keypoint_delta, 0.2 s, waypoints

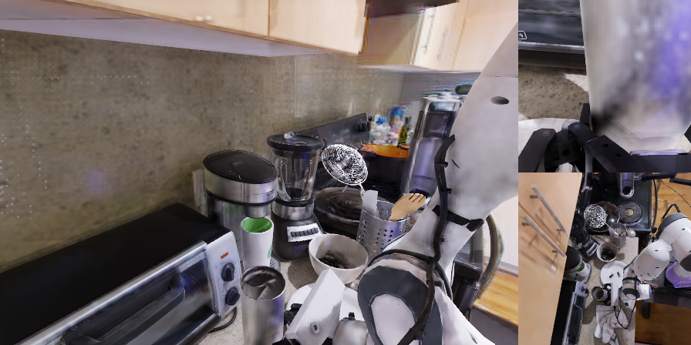R 8 459 340, -74 46 49, 55 0 84, 74. Camera 524, 0 36 93, 100 -1 0

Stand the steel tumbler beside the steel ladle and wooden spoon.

R536449492531491565499491488
